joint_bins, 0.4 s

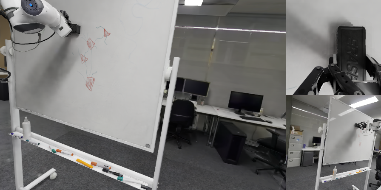R joints 2 -24 -8 -101 65 150 26, 582 -21 843, 93 37 -1, 1 -1 100, 51. Camera -170 -728 685, 95 24 -21, 27 -95 13

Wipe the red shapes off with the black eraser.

130 133 86 132 137 92 103 31
